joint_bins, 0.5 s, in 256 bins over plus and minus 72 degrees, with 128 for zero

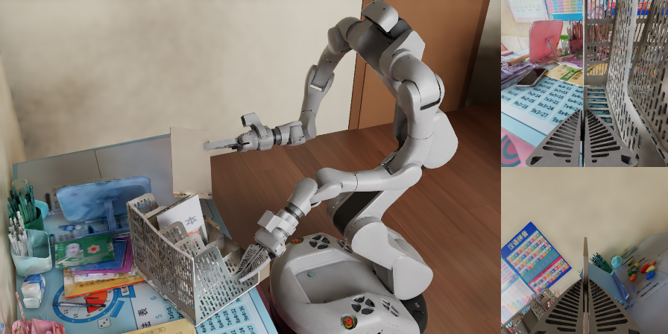R joints -57 -44 -51 -112 53 48 -36, 547 -173 243, 100 -1 4, 2 -76 -65, 5. L joints 61 -2 1 -111 -12 37 30, 601 314 81, 80 33 -50, 38 -92 0, 4. Camera 1011 1470 1319, -29 -77 -56, -93 36 0

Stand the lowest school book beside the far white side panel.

137 116 131 109 125 91 120 0 128 128 128 128 128 128 128 0
